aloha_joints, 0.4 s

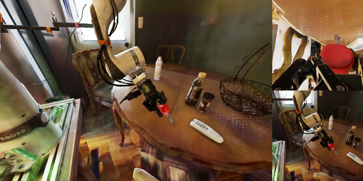R joints 23 27 -10 -134 -80 126 154, 501 -59 72, 27 -78 -57, 94 34 -3, 51. Camera 255 -316 412, 31 78 -55, 93 -37 1
[0.405, 0.463, -0.174, -2.339, -1.392, 2.206, 2.685, 0.58]

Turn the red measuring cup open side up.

[0.443, 0.578, -0.168, -2.300, -1.415, 2.232, 2.809, 0.12]
